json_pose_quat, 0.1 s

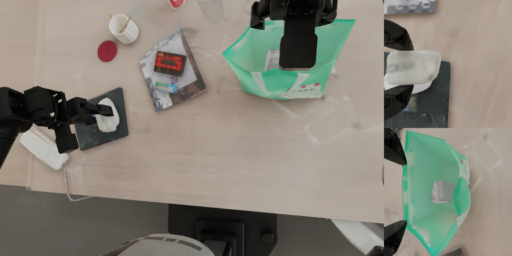R 562 -259 303, 12 0 -99, 5 100 0, 92. L 400 324 94, -2 -10 -99, -34 93 -9, 54. Camera 297 -200 851, 8 26 -96, 2 -96 -26
{"right": {"position": [0.562, -0.259, 0.303], "rotation": [0.060, 0.026, 0.998, -0.001], "gripper": 0.092}, "left": {"position": [0.400, 0.324, 0.094], "rotation": [0.016, 0.175, -0.983, 0.048], "gripper": 0.054}}

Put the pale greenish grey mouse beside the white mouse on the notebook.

{"left": {"position": [0.394, 0.397, 0.100], "rotation": [0.009, 0.228, -0.973, 0.021], "gripper": 0.013}}
